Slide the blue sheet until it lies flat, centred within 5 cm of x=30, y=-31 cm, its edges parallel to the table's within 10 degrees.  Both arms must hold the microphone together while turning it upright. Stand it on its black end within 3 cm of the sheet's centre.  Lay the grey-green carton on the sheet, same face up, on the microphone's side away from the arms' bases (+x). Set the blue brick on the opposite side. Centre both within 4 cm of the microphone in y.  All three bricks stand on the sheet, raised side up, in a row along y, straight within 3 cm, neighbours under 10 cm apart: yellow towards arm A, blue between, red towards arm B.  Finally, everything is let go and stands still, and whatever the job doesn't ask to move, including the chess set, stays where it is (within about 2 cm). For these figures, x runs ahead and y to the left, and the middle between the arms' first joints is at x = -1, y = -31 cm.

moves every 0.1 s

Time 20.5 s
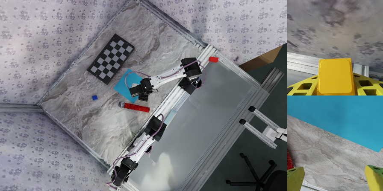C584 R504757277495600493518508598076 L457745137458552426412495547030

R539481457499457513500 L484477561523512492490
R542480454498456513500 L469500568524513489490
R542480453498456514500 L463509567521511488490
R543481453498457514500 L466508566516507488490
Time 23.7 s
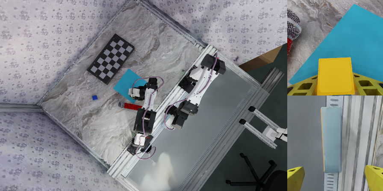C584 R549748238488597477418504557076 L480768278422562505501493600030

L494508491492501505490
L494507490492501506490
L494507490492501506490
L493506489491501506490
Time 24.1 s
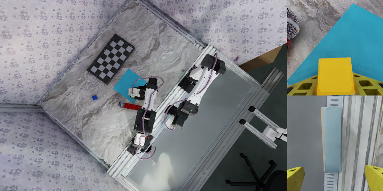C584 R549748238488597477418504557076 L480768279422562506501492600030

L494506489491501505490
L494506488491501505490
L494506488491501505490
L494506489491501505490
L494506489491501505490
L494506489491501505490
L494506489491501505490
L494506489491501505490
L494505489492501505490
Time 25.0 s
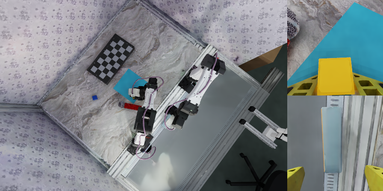C584 R549748238488596477418504557076 L479770278421561505501494600030

L495501490493500504490
L496499492495500503490
L497498493496500502490
L498498494496500502490
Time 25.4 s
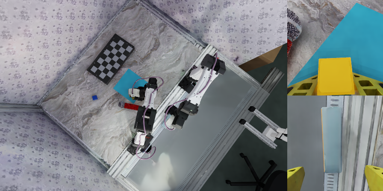C584 R549748238488596477418504557076 L479770277420559504502496600030

L498499494496500502490
L498499494496500502490
L498499495497500501490
L499498495497500501490
L499498495497500501490
L499498495497500501490
L499498495497500501490
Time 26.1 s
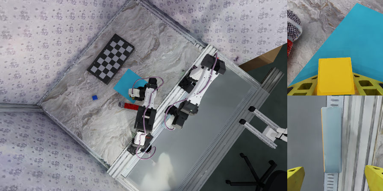C584 R549748238488596477418504557076 L479771277419559503502497600030

R499506499 L499498495497500501523
R499512497 L499498496497500501523
R497527494 L499499497498500501520
R496543492
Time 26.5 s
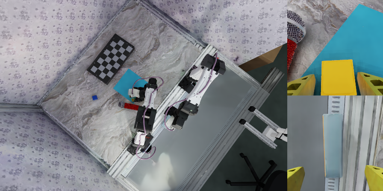C584 R548749235486595473418504557076 L478770276419559502502499600051

R497560493504499498500 L500493500
R496568492504499498500 L500486500
R496557492 L500465501
R496546492 L501444503500500499500
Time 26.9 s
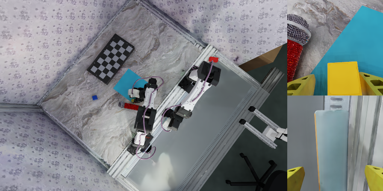C584 R546765233488596476418504557076 L478768274418558499502503600051

R498531495 L493437505495502494511
R500525499 L485439502489504489511
R502520504503499499500 L468458494479509481506
R504519507504499498500 L456476488470513474500
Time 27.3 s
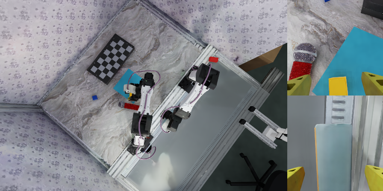C584 R545768229486595472418504557076 L471752276423564495505513599062

R506519510505499498500 L451488487470520467500
R506518510505499498500 L453491492473526462500
R506518511506499497500 L459493497481531461500
R506518512506500497500 L463492503488534462500
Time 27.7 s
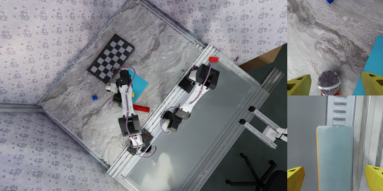C584 R545768229486595472417504556076 L452751269445582483527536589062

R506519512506500497500 L464494505495537464500
R505518512506500497500 L463495507499539465500
R505518512506500497500 L460498509505542468500
R505518512506500497500 L457500512509544470500
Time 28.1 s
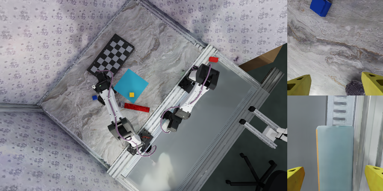C584 R545768229486595472417504556076 L436748265469595491561527574062

R505518512506500497500 L456503514514547474500
R505518512506500497500 L452503518519548478500
R505516511505500498500 L454500520522545484500
R504510509503500498500 L453497524524541490500
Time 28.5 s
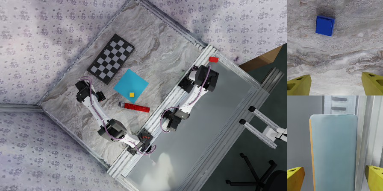C584 R546772231488596476418504556076 L419751261491599504587506549062

R502504504 L464496526522531495500
L472495527519522498500
L483494526516515499500
L489493525514510500500
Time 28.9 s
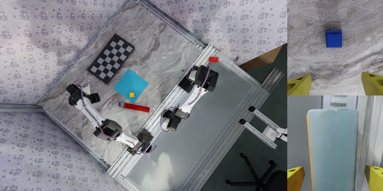C584 R546772232488596477418504556076 L412751262497599513595499532062

L493493522512506500500
L493494520512504500500
L493494519512503500500
L493494519511502500500
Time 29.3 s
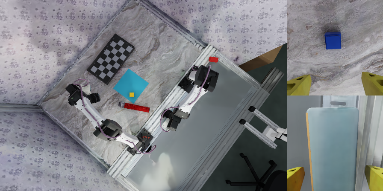C584 R546772232488597477418504556076 L412751263498599514596498529062

L493494519511502500500
L493494519511502500500
L493494518511502500500
L493494518511502500500
L493494518511502500500
L493494518511502500500
L493494518511502500500
L494495517510501501500
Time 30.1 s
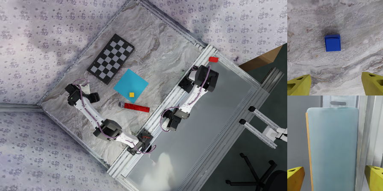C584 R546772232488597477418504556076 L411751264498598518596497528062

L496497513508501500500
L497498509506501500500
L498498507504500500500
L498498506503500500500
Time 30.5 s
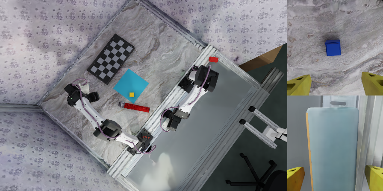C584 R546772232488597477418504556076 L410750266498598521596496527062

L499498505
L499499505
L500499504
L500499504
L500499504
L500500504
L500499504
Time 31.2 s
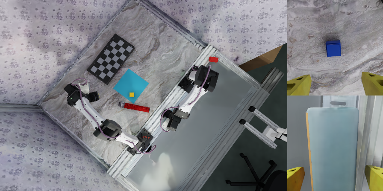C584 R546772232488597477418504556076 L410750266498598522596496527062

L499499504
L499500504
L499500504
R500499500500500500460 L499505503
R500499500500500500460 L498510504502499500500
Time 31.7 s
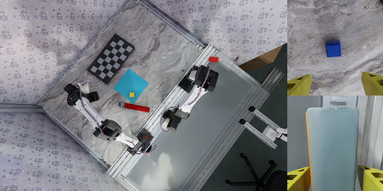C584 R546772232488597477418504556057 L410750267498598522596496527062

R500499500500500500460 L497524504502497500500
R500500500500500500460 L498538502501495499500
R500500500500500500461 L498549501500494499500
R500499500500500500461 L496551503501494500500
